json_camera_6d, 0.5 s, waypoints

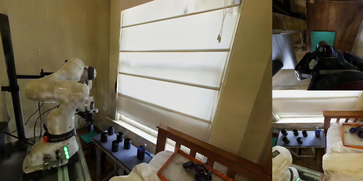R -510 392 1216, -7 98 21, -78 -18 60, 62. Camera 556, 7 -97 -22
{"arm": {"position": [-0.510, 0.392, 1.216], "rotation": [-0.628, 0.123, -0.769, -0.776, -0.184, 0.604], "gripper": 0.062}}

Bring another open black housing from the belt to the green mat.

{"arm": {"position": [-0.514, 0.454, 1.243], "rotation": [-0.636, 0.122, -0.762, -0.768, -0.194, 0.610], "gripper": 0.021}}
